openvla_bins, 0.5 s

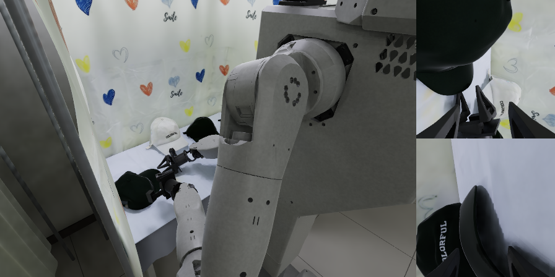R -246 166 1161, -88 47 -5, 34 70 63, 49. L -216 184 986, -65 -14 74, -20 -92 -35, 48. Base. Camera 826, 0 -83 -56

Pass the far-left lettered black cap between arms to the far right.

114 126 125 126 129 130 140 128 128 128 128 128 128 140 128 128 128
